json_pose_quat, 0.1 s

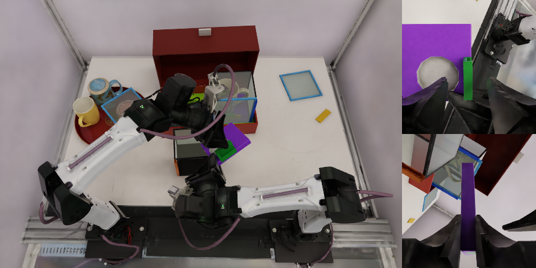R 168 -12 211, 91 17 -37, 27 43 86, 17. L 196 -35 294, 7 -83 -55, -79 -38 48, 51. Camera -174 9 981, 49 2 -87, 1 -100 -1
{"right": {"position": [0.168, -0.012, 0.211], "rotation": [0.435, 0.396, 0.727, 0.355], "gripper": 0.017}, "left": {"position": [0.196, -0.035, 0.294], "rotation": [0.412, 0.797, -0.372, 0.239], "gripper": 0.051}}

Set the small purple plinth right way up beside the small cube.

{"right": {"gripper": 0.000}, "left": {"position": [0.194, -0.043, 0.282], "rotation": [0.401, 0.793, -0.388, 0.245]}}
